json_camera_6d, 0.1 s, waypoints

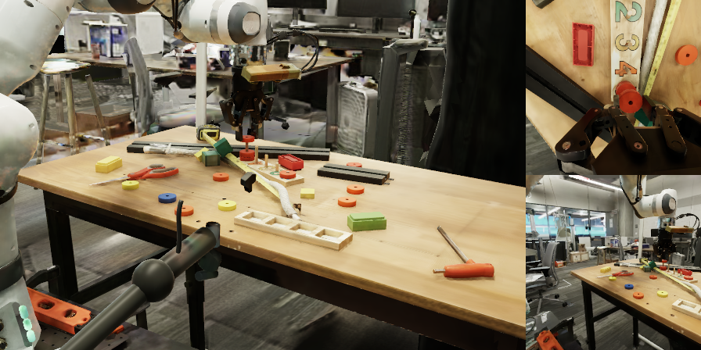R -38 -94 1495, -1 96 29, -82 16 -54, 35. Camera 437, 0 -95 -30
{"arm": {"position": [-0.038, -0.094, 1.495], "rotation": [0.565, 0.245, -0.788, -0.825, 0.161, -0.542], "gripper": 0.035}}

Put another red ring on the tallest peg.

{"arm": {"position": [-0.038, -0.079, 1.500], "rotation": [0.555, 0.249, -0.793, -0.832, 0.163, -0.531], "gripper": 0.012}}
